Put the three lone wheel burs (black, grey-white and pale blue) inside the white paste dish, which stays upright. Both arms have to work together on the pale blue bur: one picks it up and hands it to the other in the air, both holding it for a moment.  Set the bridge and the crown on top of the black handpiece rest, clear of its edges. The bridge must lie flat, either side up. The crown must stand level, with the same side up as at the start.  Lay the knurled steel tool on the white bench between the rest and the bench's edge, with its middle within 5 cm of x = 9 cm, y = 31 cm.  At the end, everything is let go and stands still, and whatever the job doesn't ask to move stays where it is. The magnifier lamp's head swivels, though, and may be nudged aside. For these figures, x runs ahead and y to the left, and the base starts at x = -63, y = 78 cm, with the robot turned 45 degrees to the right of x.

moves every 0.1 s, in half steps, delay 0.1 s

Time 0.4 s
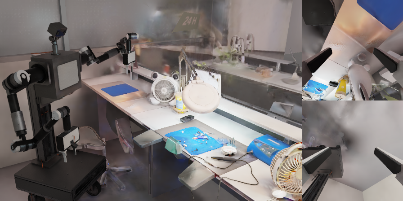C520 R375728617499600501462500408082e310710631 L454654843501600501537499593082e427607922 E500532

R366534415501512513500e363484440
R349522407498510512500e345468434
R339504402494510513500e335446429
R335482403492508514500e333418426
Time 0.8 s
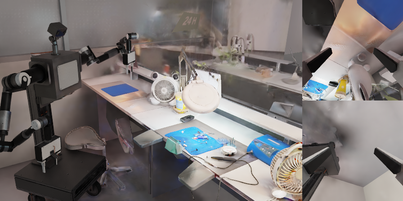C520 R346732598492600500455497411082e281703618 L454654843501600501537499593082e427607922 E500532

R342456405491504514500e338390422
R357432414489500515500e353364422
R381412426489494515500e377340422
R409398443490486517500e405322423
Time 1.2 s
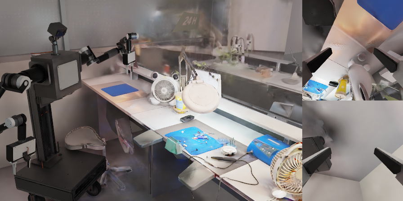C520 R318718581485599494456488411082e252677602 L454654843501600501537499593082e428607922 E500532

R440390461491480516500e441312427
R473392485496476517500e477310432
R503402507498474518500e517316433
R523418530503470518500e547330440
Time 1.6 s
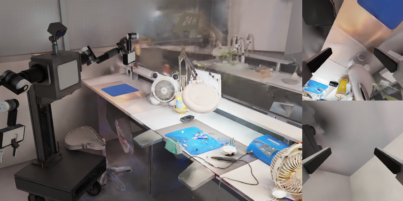C520 R312696579477597488474482405082e245640587 L454654843501600501537499593082e428607922 E500532

R534434549507468519500e573350450
R542450563512468519500e591372458
R540468574514470520500e602396464
R535480577514474518500e601422473
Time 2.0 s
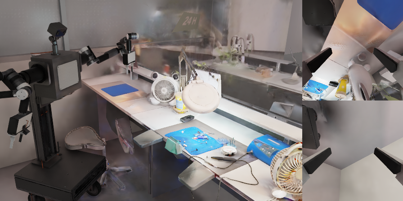C520 R322685593468594490498489401082e260612578 L454654843501600501537499593082e428607922 E500532

R529488573515478516500e594444482
R521494563512482515500e581462487
R512496547509486512500e564476492
R504498526505492507500e535488497
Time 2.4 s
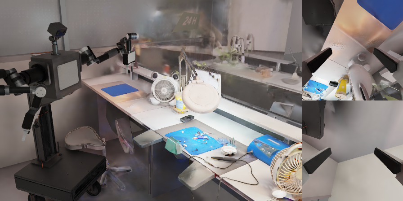C520 R327683607460592495513500401082e276602574 L454654843501600501537499593082e428607922 E500532

R501500508e514496499
hold
hold
hold
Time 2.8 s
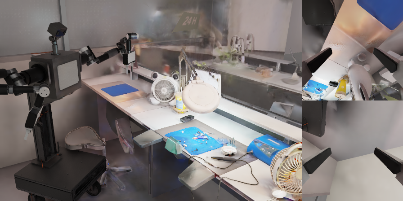C520 R327683608459591495514500401082e280601573 L454654843501600501537499593082e427607922 E500532

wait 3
B504496502
B507493504
B511490506
B514487507
B515486507
B515486507
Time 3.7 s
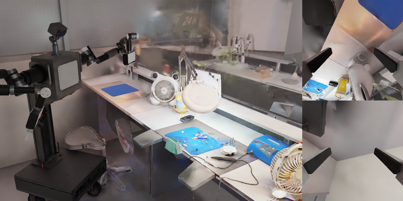C520 R331683605459591494515500401082e283601570 L455654841501600501536499593082e427607920 E500532

B514486508
B514486508
B514486508
B514486508
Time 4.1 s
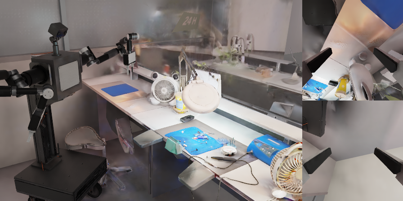C520 R335683600460591494517500401082e288601565 L456654838501600501534499594082e427607917 E500532

B515486507
B515486507
B515486507
B515486508
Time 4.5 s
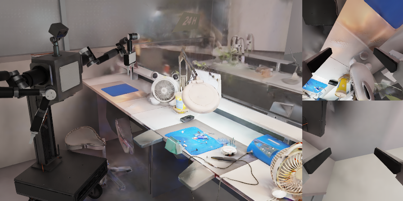C520 R339683596460591493518500402082e293601560 L457654835501600501533499594082e427607914 E500532

B514486508
B514486508
B514487507
B514487507
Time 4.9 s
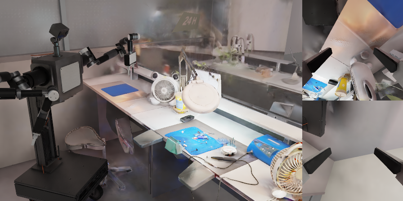C520 R344683592460591492519500402082e298601555 L458654833501600501532499595082e427607911 E500532

B515487507
B515486508
B515486508
B515486508
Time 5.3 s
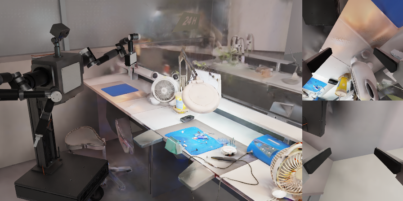C520 R348683588460591492521500402082e303601550 L459654830501600501530499595082e427607908 E500532

B514486508
B514486507
B514486507
B514486508
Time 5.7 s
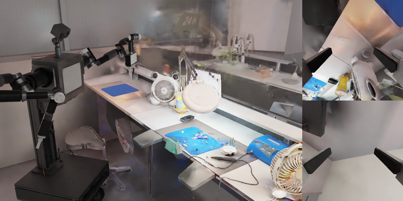C520 R353683583460591491522500402082e308601546 L460654828501600501529499596082e426607905 E500532

B515486508
B515486508
B515486508
B515486507
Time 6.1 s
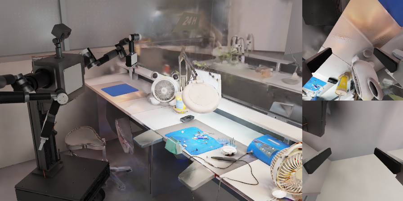C520 R357683579460591491524500403082e313601541 L461654825501600501528499596082e426607902 E500532

B514486507
B514486507
B514486507
B514486508
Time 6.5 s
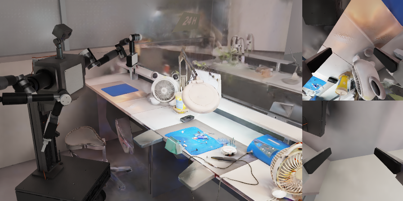C520 R362683575460591490525500403082e318601536 L462654823501600501526499596082e427607899 E500532

B514486508
B515486508
B515486508
B515486507
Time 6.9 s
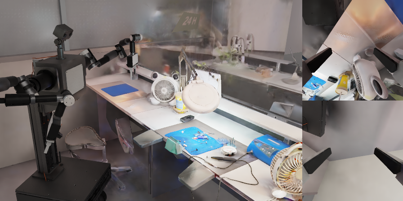C520 R367683572460591490526500404082e324601532 L463654820501600501525499597082e427607896 E500532

B514486507
B514486507
B514486507
B514486508
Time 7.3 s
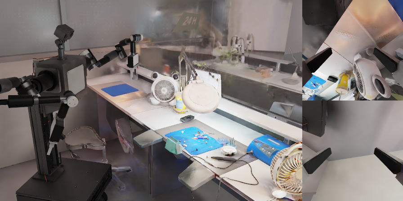C520 R371683568461591489528500404082e329601527 L464654818501600501524499597082e427607893 E500532

B515486508
B515486508
B515486508
B514486507
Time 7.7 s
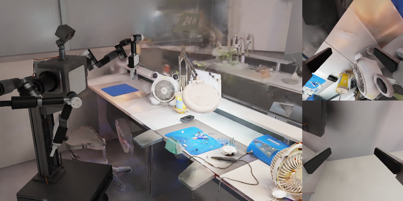C520 R376683564461591488529500404082e334601523 L466654815501600501522499598082e427607890 E500532

B514486507
B514486507
B514486508
B514486508
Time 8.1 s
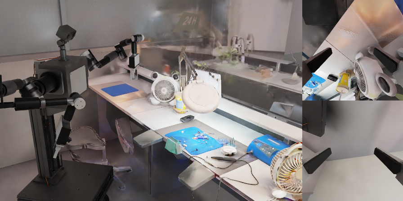C520 R381683560461591488530500405082e340601519 L467654813501600501521499598082e427607887 E500532

B514486508
B514486508
B515486507
B515486507
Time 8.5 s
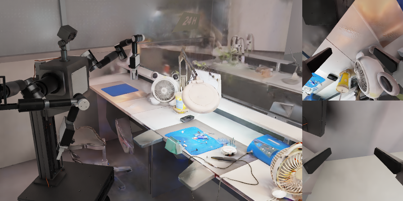C520 R386683557461591487532500405082e345601514 L468654811501600501519499598082e427607884 E500532

B515486507
B514486507
B514486508
B514486508
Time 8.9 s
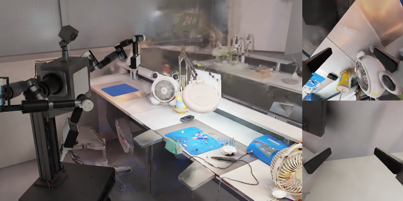C520 R391683553461591487533500406082e351601510 L470654808501600501518499598082e428607881 E500532

B514486508
B514486508
B514486507
B514486507
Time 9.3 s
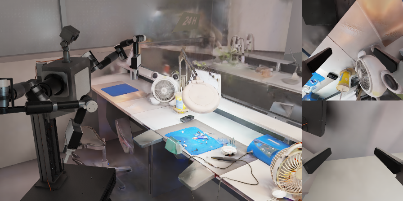C520 R396683550461591486535500406082e357601506 L471654806501600501516499599082e428607878 E500532

B515486507
B515486508
B515486508
B514486508
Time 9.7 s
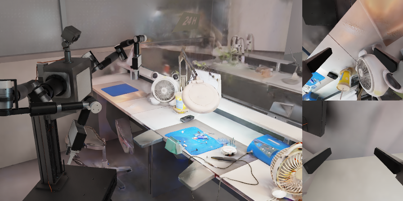C520 R401683546462591486536500407082e362601502 L472654803501600501515499599082e429607875 E500532

B514486507
B514486507
B514486507
B514486508
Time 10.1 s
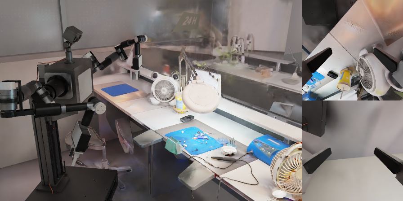C520 R406683543462591485537500407082e368601499 L474654801501600501514499599082e429607872 E500532

B514486508
B514486508
B514486508
B514486507
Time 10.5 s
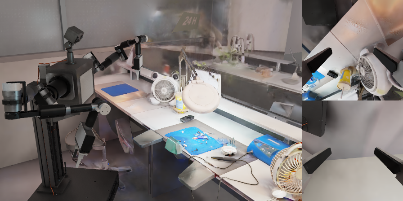C520 R412683540462591485539500408082e374601495 L475654799501600501512499599082e429607869 E500532

B514486507
B515486507
B515486508
B515486508
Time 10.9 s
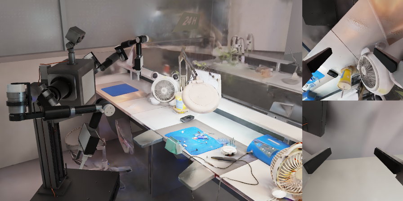C520 R417683537462591484540500408082e380601491 L477654797501600501511499599082e430607866 E500532

B514486508
B514486508
B514486507
B514486507
